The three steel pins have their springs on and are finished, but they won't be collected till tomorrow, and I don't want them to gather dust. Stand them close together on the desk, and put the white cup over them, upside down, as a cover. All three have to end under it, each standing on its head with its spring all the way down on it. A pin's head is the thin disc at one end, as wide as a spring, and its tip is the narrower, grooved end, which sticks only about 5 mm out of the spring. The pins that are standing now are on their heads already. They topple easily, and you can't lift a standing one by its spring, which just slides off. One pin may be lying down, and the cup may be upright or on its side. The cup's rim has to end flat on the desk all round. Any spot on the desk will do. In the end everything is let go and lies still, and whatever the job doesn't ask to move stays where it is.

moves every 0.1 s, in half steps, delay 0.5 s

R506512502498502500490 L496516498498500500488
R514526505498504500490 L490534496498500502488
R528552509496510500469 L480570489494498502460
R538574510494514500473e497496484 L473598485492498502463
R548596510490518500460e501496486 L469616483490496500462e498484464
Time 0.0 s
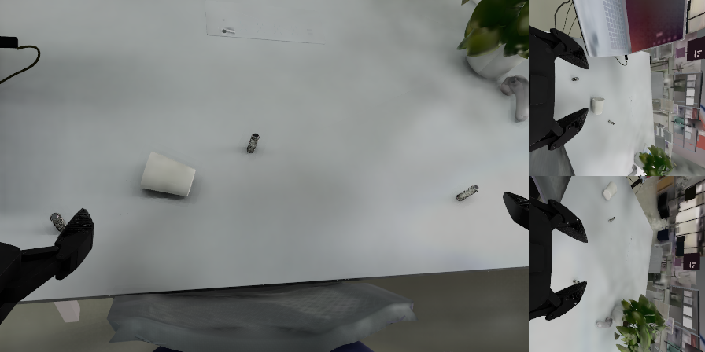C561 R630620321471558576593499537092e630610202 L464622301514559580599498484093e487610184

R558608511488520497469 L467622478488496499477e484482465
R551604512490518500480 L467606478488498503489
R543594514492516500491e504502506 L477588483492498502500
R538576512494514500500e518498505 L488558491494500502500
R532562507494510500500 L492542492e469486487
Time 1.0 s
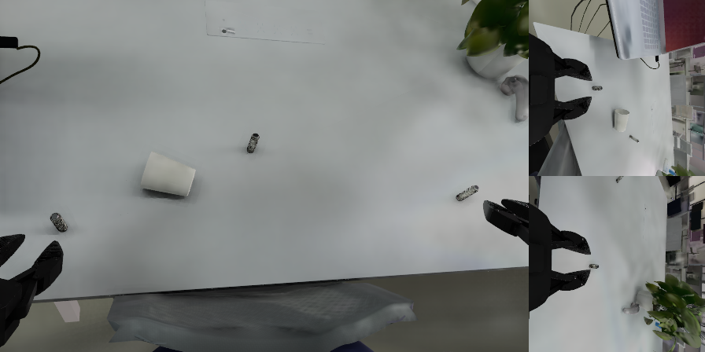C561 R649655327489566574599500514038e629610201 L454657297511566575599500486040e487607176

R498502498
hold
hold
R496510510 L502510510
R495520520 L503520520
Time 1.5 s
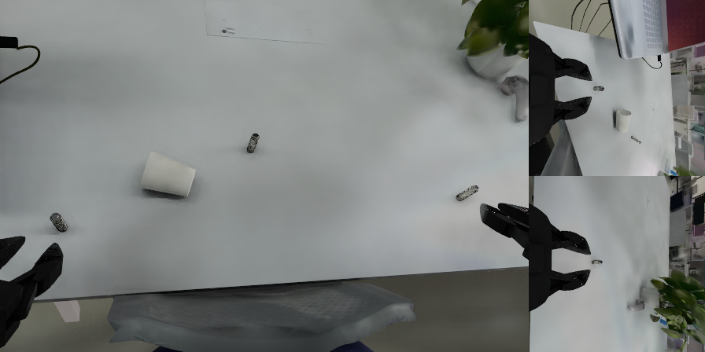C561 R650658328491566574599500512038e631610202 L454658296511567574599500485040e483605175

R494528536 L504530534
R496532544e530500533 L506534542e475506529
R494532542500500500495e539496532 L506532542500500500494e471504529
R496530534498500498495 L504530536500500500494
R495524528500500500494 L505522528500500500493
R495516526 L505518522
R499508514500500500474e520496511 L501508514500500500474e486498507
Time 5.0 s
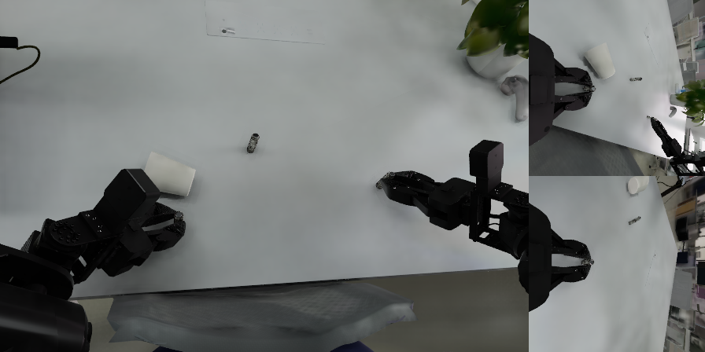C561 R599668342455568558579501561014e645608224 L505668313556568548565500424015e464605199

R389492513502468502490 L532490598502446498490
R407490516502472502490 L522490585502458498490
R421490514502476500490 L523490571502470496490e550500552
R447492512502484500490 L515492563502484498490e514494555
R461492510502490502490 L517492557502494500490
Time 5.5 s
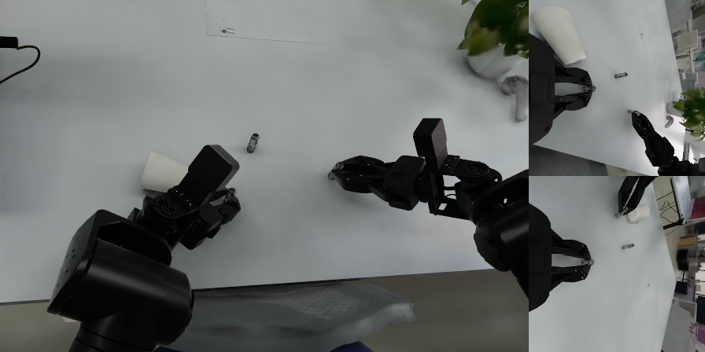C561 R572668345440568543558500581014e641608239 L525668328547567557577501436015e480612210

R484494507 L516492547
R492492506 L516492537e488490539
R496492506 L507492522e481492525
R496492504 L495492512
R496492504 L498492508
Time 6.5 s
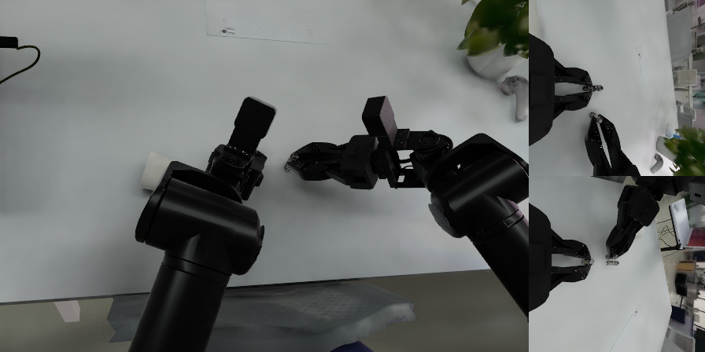C561 R552668347432567529540501592014e632606253 L532668350530567568592500461015e495613227

L500496502
hold
hold
hold
L500500500500500500514
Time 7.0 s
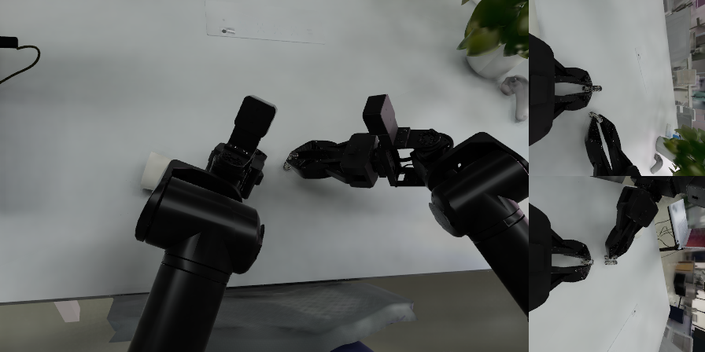C561 R552667347432567529540500592014e632606253 L532668351529567569592500461015e495613227

L500500500500500500512
L500500500500500500510
hold
hold
hold
hold
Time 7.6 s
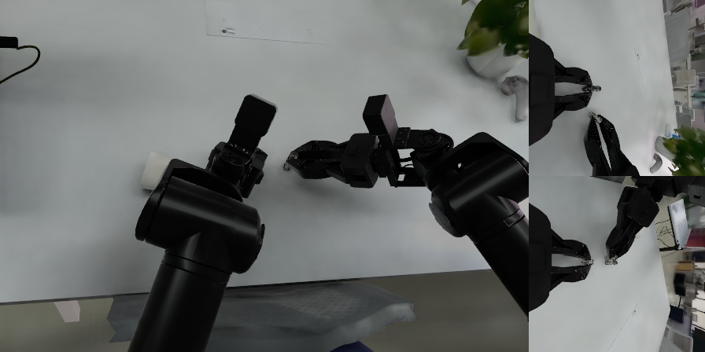C561 R552667347432567529540501592014e632606253 L532667351529566569592500461019e495613228

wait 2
L495490488
L489478475
L474460457
L461448442e444502455
L433438435502498500500e429498441
L407438434504496500500
L395438433506494498500
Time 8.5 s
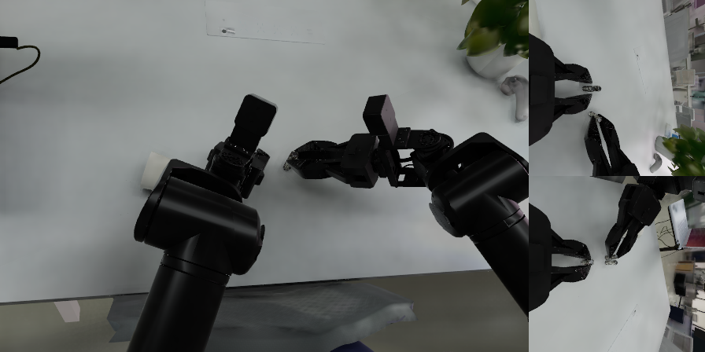C561 R552667347432567529540501592014e632606253 L532666350529566569592500461025e494613226

L391440431506494500500
L389440431504494500500
L389438433504494500500
L387438433506494500500
L387440431504494500500
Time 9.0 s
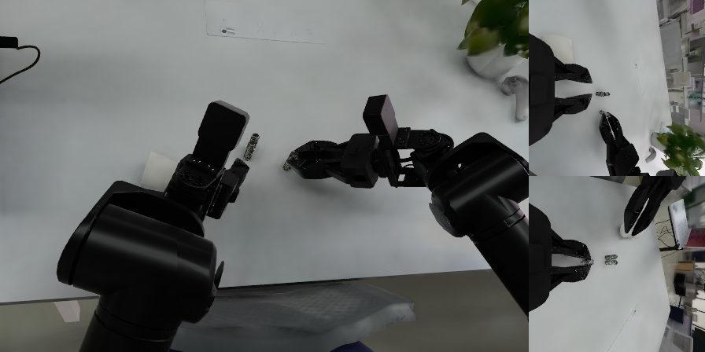C561 R552667347432567529540501592014e632606253 L518652336529565570592500462025e482613213

L391444435504494500500
L395444439504492500500
L412454448504494500500
L426462457504494502500
L447476470
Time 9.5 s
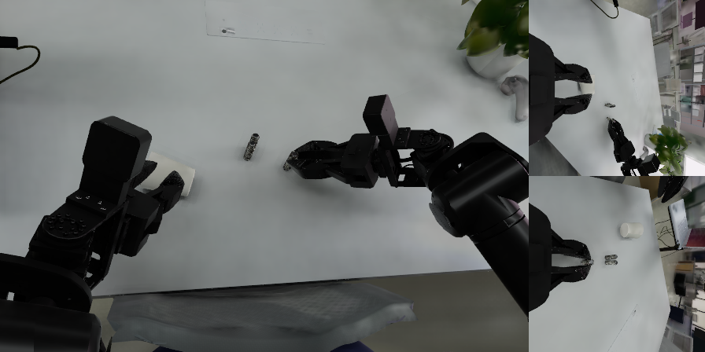C561 R552667347432567529540501592014e632606253 L490635317528561574594499465025e470607192

L465484480
L484492491
L492498496
hold
hold
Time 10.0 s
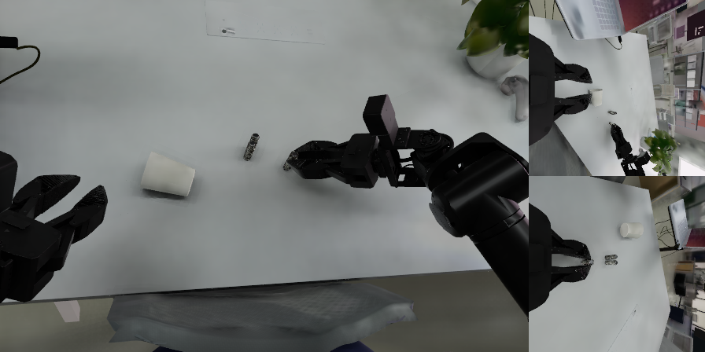C561 R552667347432567529540501592014e632606253 L473625306526559577595500468025e467601180

hold
hold
R486500503500498500490
R472500507500496500490
R449500512502492500490
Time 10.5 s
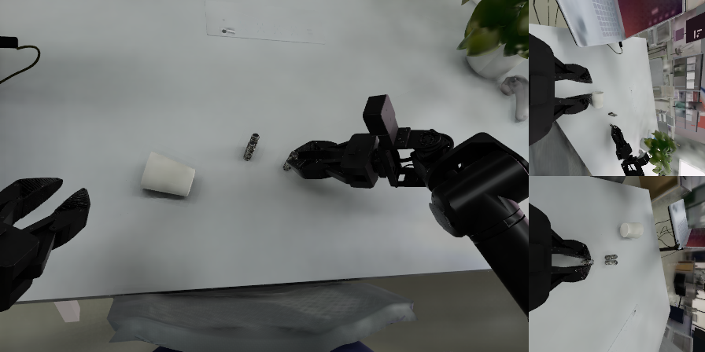C561 R552667347432567529540501592014e632606253 L470623304525559577595501469025e467600178

R439498513502492500490
R445498514
R455498514500496500490
R467500513e485486529
R473498511e493486526
R488500507
R496500504
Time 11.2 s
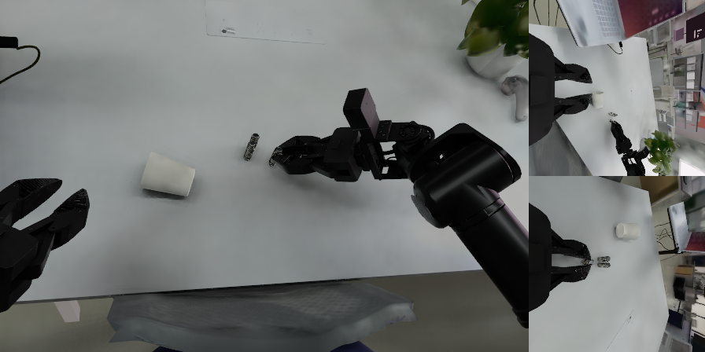C561 R543668349431567527536500593014e627605257 L469623304525559577595501469025e467600178

hold
hold
hold
R498498500500500500514
R498500500500500500511
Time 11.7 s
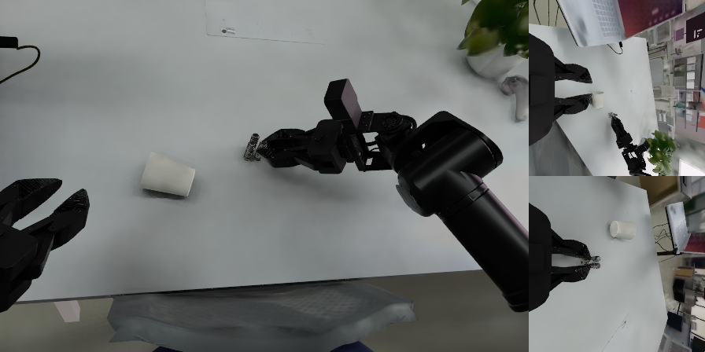C561 R537668351430567526535500594014e623603262 L469623304525559577595501469025e467600178

R498500500500500500509
hold
hold
hold
hold
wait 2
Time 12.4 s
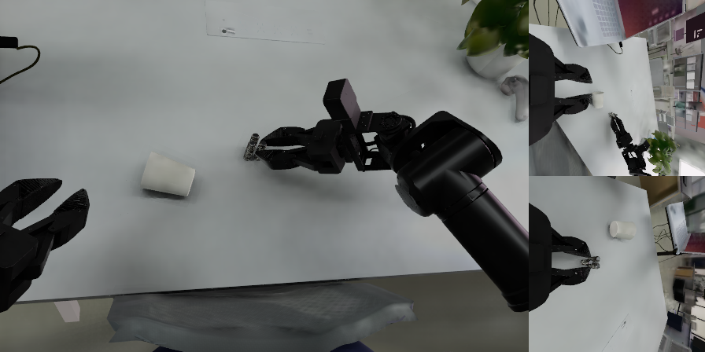C561 R536668351430567526535500594023e623603262 L469623304525559577595501469025e467600178

R512490497
R522480493
R531458483500500500508
R533440473500498500508
R494418464502494500538
R456410458502490500534
R414428446502484502540
R400452445502484502539
R406504446500486502529
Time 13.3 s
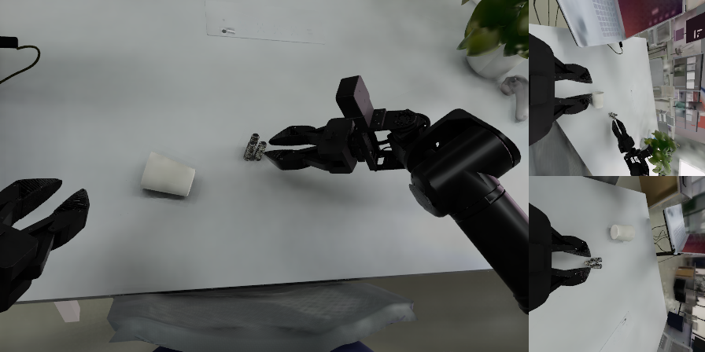C561 R541662348430567525534501594027e627603261 L469623304525559577595501469025e467600178

R420540454502488502517
R444558463500490498507e476502501
R456554466498492498500e484498505
R471534483
R481522487500496500500
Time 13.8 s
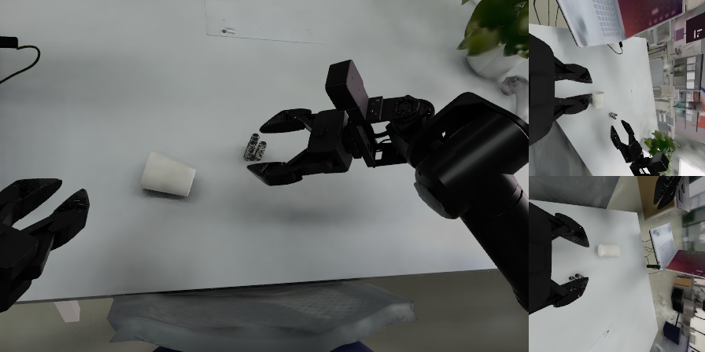C561 R526647337428567519525500597080e626603261 L469623304525559577595501469025e467600178

R490510494
R498504498
hold
hold
R484510503
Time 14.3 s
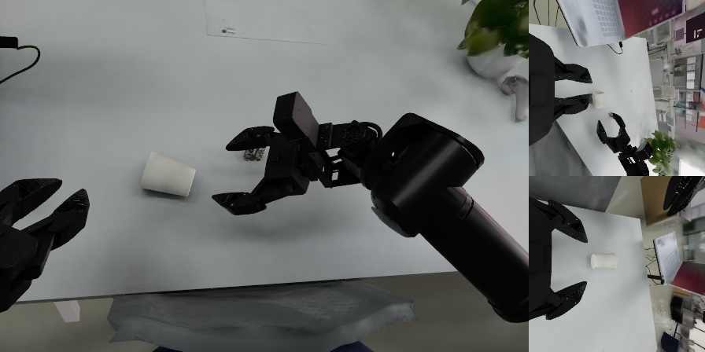C561 R514657330427567514519500598092e620604261 L469623304525559577595501469025e467600178

R470522505
R454540506500498500500
R448552510e447482526
R451550510498498500490e451478528
R464542508498498498490
R472530509500500498485
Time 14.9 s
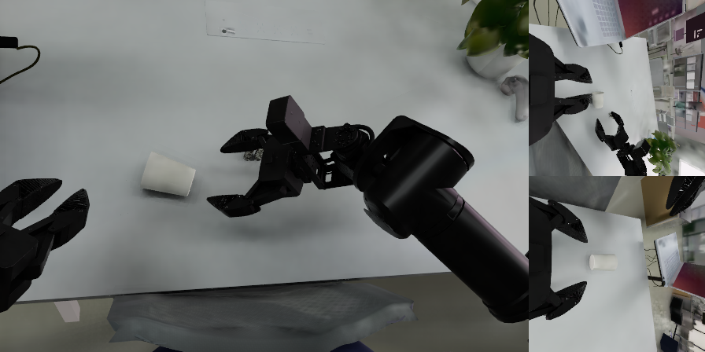C561 R511660330427567514518500598092e617603262 L469623304525559577595501469025e467600178

R476524505500500500489
R488514503500500500468
R498506502500500498472e501492512
R500500502500500500479e508494510
R504502502502500498492
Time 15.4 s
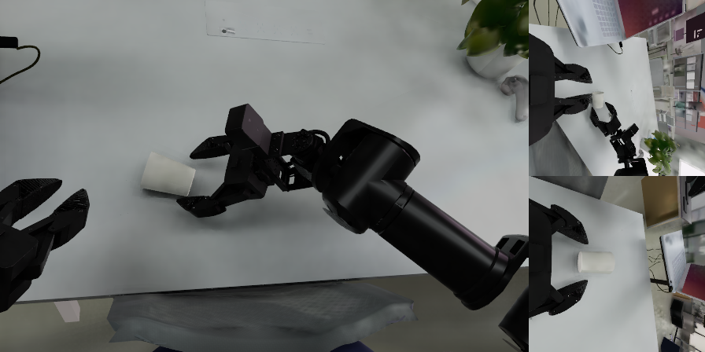C561 R499670331426567512517500599084e606600266 L469623304525559577595501469025e467600178

R504502502500500500493
R504502500500500500493
R502502500500500500493
hold
hold
